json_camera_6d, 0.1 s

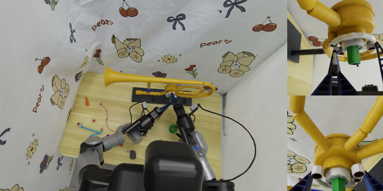R 181 5 1220, -19 -85 49, 33 41 85, 72. L 152 56 1235, 74 -60 31, 6 -40 -92, 11. Camera 1292, 1 -41 -91
{"right": {"position": [0.181, 0.005, 1.220], "rotation": [0.924, -0.324, -0.203, 0.331, 0.411, 0.850], "gripper": 0.072}, "left": {"position": [0.152, 0.056, 1.235], "rotation": [-0.668, -0.697, 0.261, 0.057, -0.398, -0.916], "gripper": 0.011}}

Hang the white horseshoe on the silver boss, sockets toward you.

{"right": {"position": [0.181, 0.005, 1.220], "rotation": [0.924, -0.324, -0.202, 0.330, 0.411, 0.850], "gripper": 0.032}, "left": {"position": [0.157, 0.054, 1.237], "rotation": [-0.669, -0.685, 0.289, 0.024, -0.408, -0.913], "gripper": 0.000}}
